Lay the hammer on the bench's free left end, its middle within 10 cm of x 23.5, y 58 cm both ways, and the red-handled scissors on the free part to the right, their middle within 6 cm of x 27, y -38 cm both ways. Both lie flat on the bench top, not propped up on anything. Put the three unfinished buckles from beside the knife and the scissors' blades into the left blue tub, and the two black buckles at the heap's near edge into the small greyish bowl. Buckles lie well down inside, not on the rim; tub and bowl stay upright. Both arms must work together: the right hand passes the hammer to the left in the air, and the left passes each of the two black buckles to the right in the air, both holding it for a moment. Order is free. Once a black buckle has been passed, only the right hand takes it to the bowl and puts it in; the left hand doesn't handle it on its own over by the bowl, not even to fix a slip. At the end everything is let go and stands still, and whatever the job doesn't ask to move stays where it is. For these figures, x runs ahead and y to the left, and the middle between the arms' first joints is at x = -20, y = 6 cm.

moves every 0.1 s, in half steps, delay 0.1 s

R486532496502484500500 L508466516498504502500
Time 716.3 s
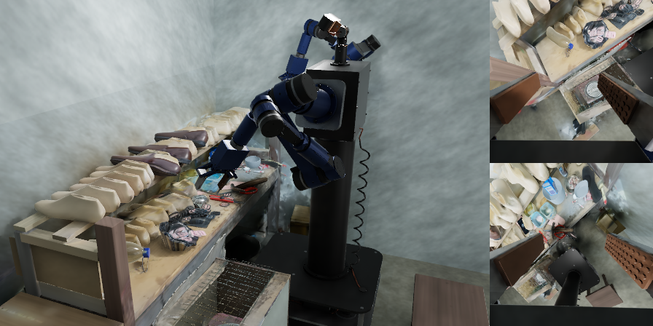C520 R551609792473596511587519545076 L469637564451583526576527559076

R468564489504468502500 L516432530494506502500
R466592489506460500500 L517446536492510496500
R460608489508454500500 L519470542492512490500
R462614489508452500500 L505480552496510492500
R486568494504474498500 L505502532500506492500
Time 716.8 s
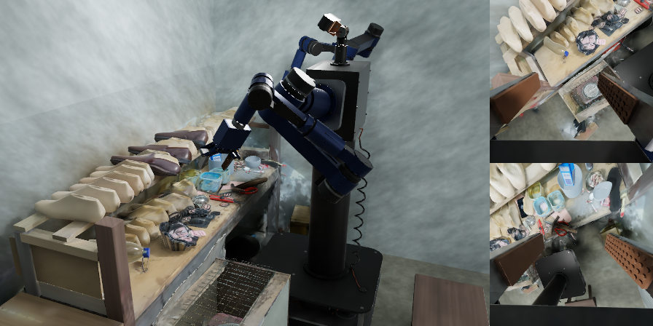C520 R540630789467594506564517575076 L471625575454585527580526553076

R486568494504474496500 L503512540504506488500
R456594487506454502500 L501528562512500480500
R464616485506450498500 L497538580516502478500
R466618485508450498500 L495554582522496474500
R464616483508450498500 L488556598528496476500
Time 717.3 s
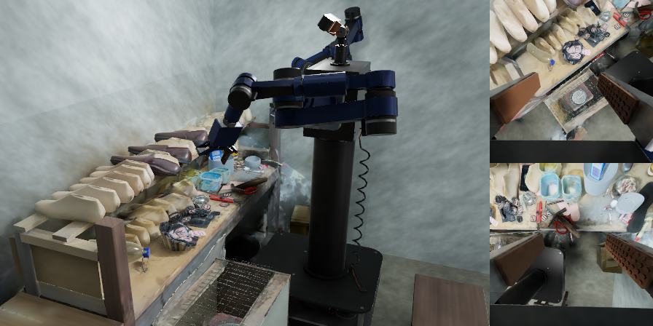C520 R529657787465594499525510596076 L468629597467584543584506554076

R462616481506448498500 L495570590528488474500
R460614481506450500500 L490570598530484480500
R460614481508450500500 L494576594526476478500
R458612481508448502500 L496574596522476480500
R458606479504454502500 L498570596518476484500
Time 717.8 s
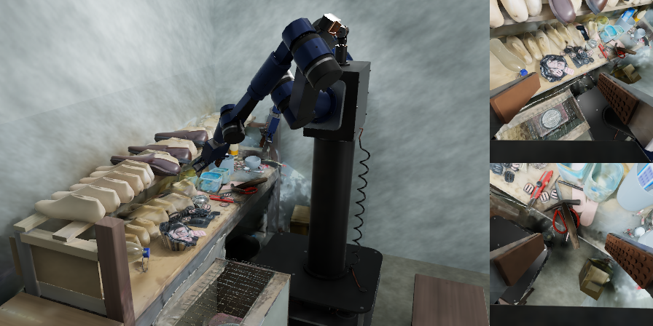C520 R518684784467594491479502598076 L464646620472577557573479565076

R480560488502480500500 L505542558506488488500
R478556488502480500500 L507542560502488484500
R472568490502482500500 L491560584498474482500
R478560486 L504566604492478480500
R486538488 L510562606484480480500
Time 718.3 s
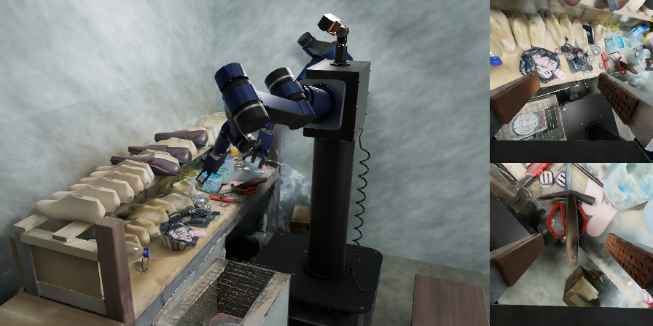C520 R511705781470594487458499591076 L462664642471581551551468580076

R492520492 L510558606476482482500
R496508496 L512552608468482483500
R496502498 L512548604462480485500
L516538600462478487500
L518530594460476489500
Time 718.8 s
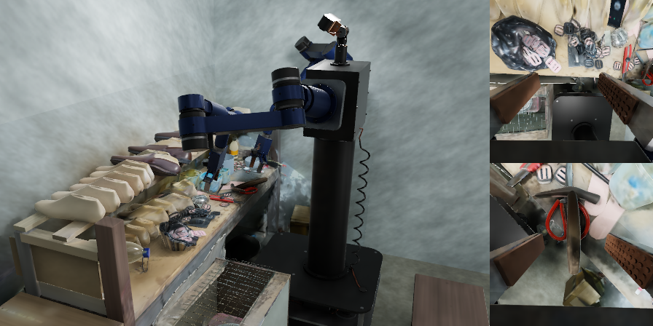C520 R510708780470594486458500591076 L464680666478596515528491596076

L511514556478486496500
L506500522
L496498500
L494498498
L494498500
L494498500
L496498500
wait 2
R490528496500498500478
R482556494500498500478
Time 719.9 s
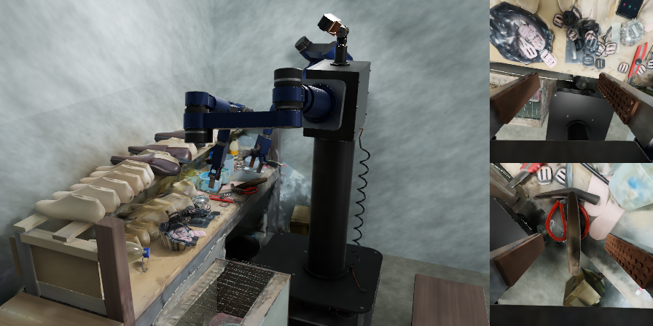C520 R509709780470594486458500591074 L466682674480598505522500598076

R482562488500498500482
R482562486
R486546490
R492528492
R496514496498500500485
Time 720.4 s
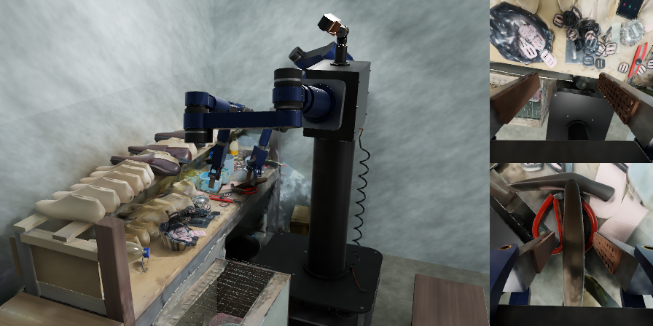C520 R504723778469594486457499590052 L466682673480598504522500598076

R500504498500500500485
R502500500500500500460
R502500498500500500463
R500500500500500500469
R500500500500498500470
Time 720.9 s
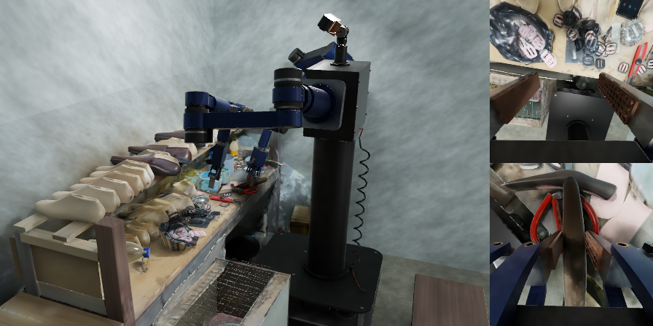C520 R504724777469594486457500590031 L466682673480598504522500598076

R500500502500500500470
hold
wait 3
R504472498 L504492514502484490500
R506444496 L508484528502468482500
R502414492500498500490 L505474544504456476500
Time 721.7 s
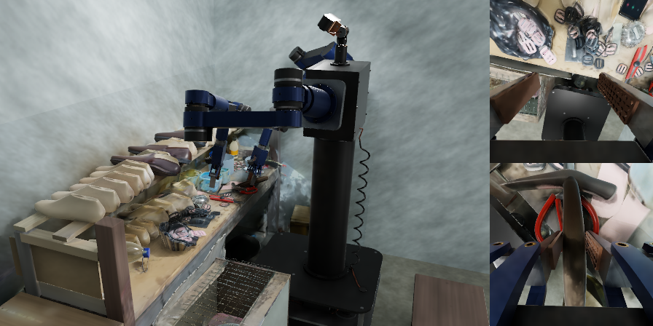C520 R505720777470594485457500590031 L466681675485599503512499599076

R500392486500496502490 L509470554506446470500
R487396460500496504490 L509468556506444470500
R479408438500494502490 L509470558506444470500
R470440405498492502490 L509476554506446470500
R460470387498494504490 L511482550506448472500
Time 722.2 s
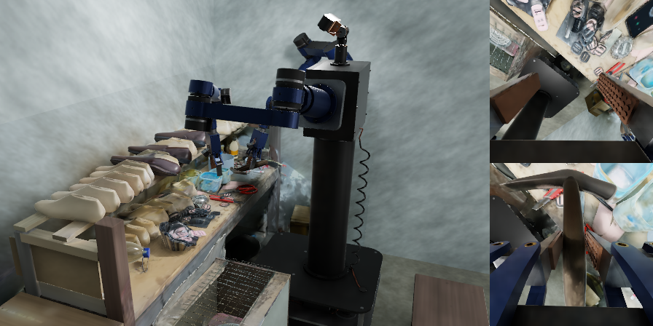C520 R503696766470594484454500589031 L469673689511599508460497592076

R462482377498494502490 L513500544504472484500
R462486377500494502490 L515516540500494496500
R462486377500492502490 L512512522
R464486377498492502490 L506504506
R462484377498494502490
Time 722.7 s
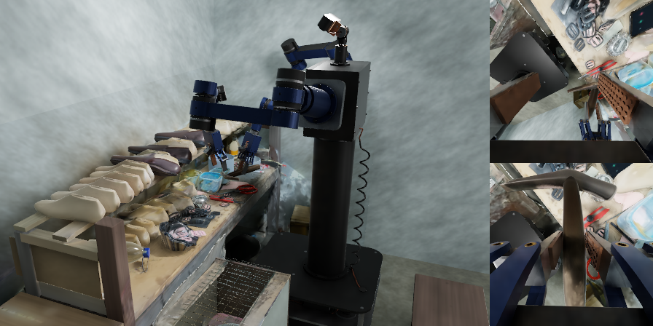C520 R492691731469593482449500586031 L472674699519597513444500583076

R464486377498494502490
R470488393498494502490
R475490412
R487494452
R498496484
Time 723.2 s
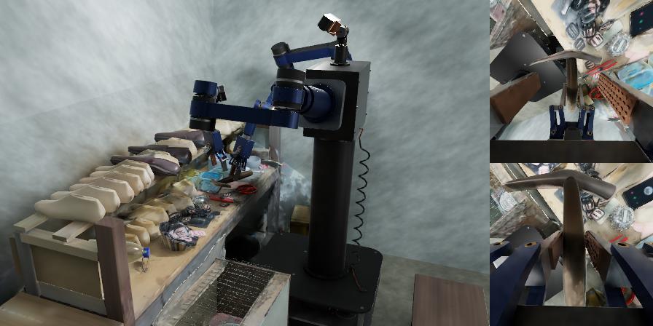C520 R485688709469593480446500584031 L472674699519597513444500583076

hold
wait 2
L508522500500498502482
L516544502500496502482
L518550502500498500482
L514548502500498500494
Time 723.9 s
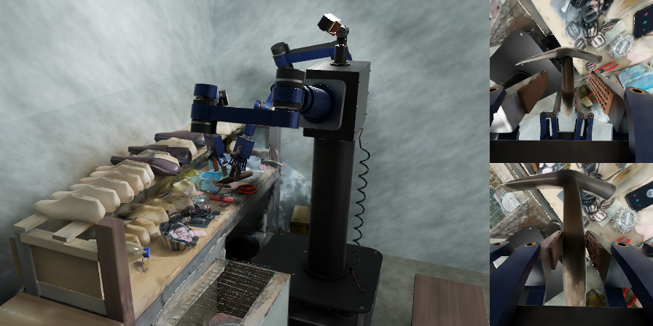C520 R485688707469593480446500584031 L474681699518598513442500582055

L512542502
L510538504
L504520502500500498486
L502506500500500498486
L500502500500500500460
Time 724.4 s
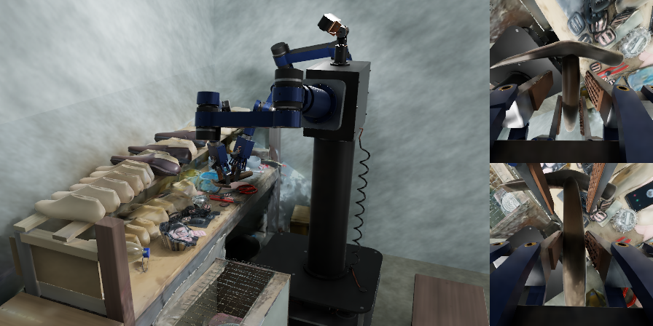C520 R485688707469593480446500584031 L476689700518597513441500581037

L500500500500500500463
L500500500500500500474
L500500500500500500474
L500500500500500500474
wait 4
R500500500500498500526
R500500500500498500526
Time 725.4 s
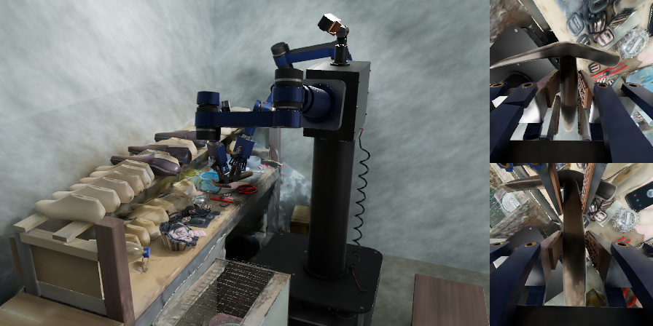C520 R485688707469593480446500584031 L476689700518597513441500581026

R500500500500500500523
R500500500500500500506
R510468508
R522436514
R529452556504502496500 L487498468
